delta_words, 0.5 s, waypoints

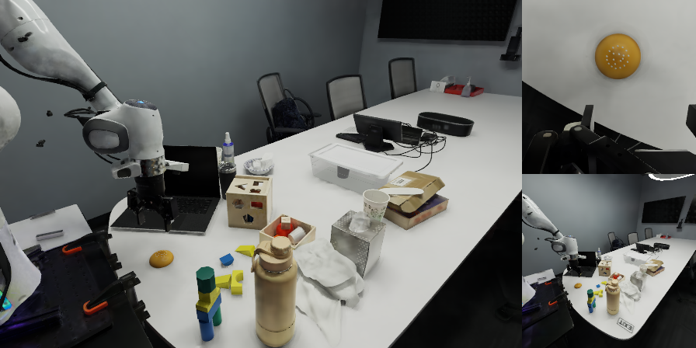R -305 509 703, -5 100 -7, 94 2 -35, 87. Camera 648, -1 44 90, 100 1 0

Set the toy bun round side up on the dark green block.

R left 7 down 65 away 20 tipaway 2 cw 10 tipright 3
